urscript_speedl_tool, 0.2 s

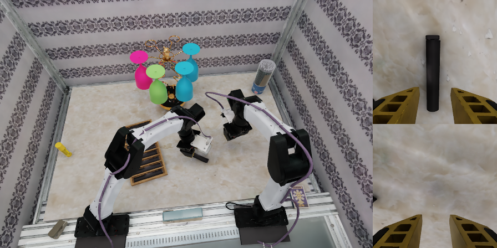R 202 839 460, -2 100 6, 92 -1 40, 30. L 27 876 408, 26 95 -16, -45 -2 -89, 34. Camera 933, 0 85 53, 100 0 0

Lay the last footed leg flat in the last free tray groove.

speedl(in_tool([-0.001, -0.002, 0.003, 0.00, 0.00, 0.00]), a=5) # right
rq_move(175) # right
speedl(in_tool([0.003, -0.002, 0.003, 0.00, 0.00, 0.00]), a=5) # left
rq_move(158) # left
